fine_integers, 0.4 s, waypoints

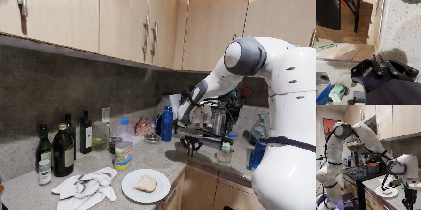R 420 -372 73, -4 -2 -100, 98 17 -5, 18. Camera 92 448 502, 58 -80 -17, -80 -60 8
42005,-37234,7273,-20082,-23894,715,1793

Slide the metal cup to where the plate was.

35653,-51617,13221,-19460,-23925,1044,1844
